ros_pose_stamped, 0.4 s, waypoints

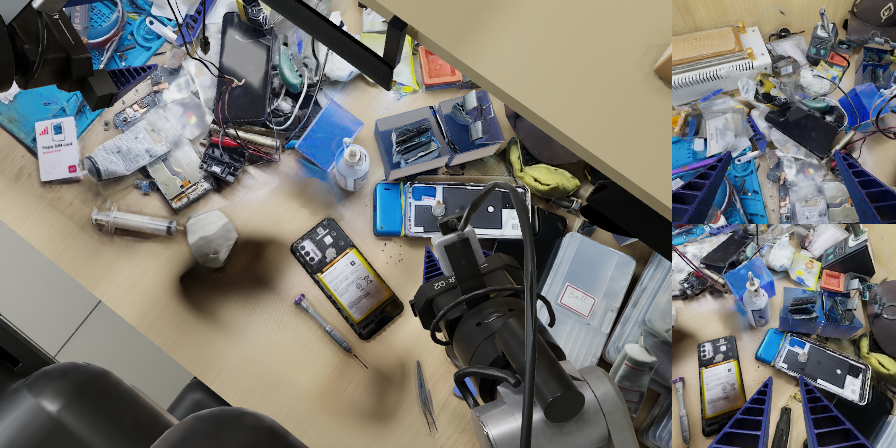R 371 -11 136, 39 62 -68, 87 -48 6, 28. L 339 428 202, 76 -28 -58, -34 -94 0, 103. Camera 191 9 987, 14 11 -98, 61 -79 0
right_pose: {position: {x: 0.3706, y: -0.0106, z: 0.1357}, orientation: {x: -0.784, y: -0.476, z: -0.357, w: 0.177}}
right_gripper: {position: 0.0284}
left_pose: {position: {x: 0.3388, y: 0.4276, z: 0.2023}, orientation: {x: 0.876, y: -0.153, z: 0.451, w: 0.081}}
left_gripper: {position: 0.1034}

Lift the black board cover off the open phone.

right_pose: {position: {x: 0.2870, y: 0.1114, z: 0.0614}, orientation: {x: -0.775, y: -0.594, z: -0.173, w: 0.129}}
right_gripper: {position: 0.0273}
